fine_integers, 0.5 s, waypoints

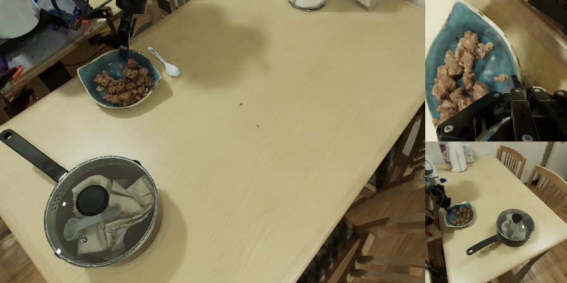R 303 121 42, 3 -56 -83, -61 65 -46, 6. Camera 841 -171 599, -28 36 -89, 78 62 1
30256,12141,4234,9282,-27069,8438,570

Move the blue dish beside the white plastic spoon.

30684,11410,2932,8724,-27299,8973,41
